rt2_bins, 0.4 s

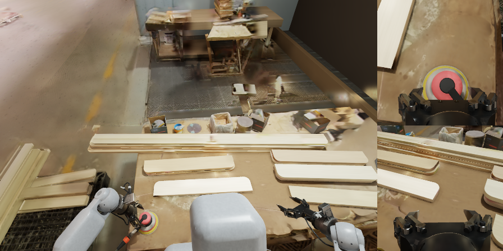R 291 -454 166, 74 30 -60, 36 -93 -1, 88. L 309 282 82, 5 -36 -93, -99 -15 0, 88. Camera -99 48 1164, 70 -4 -71, -8 -100 -2

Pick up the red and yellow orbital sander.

0 128 128 128 128 128 128 0 128 126 120 128 128 128 0
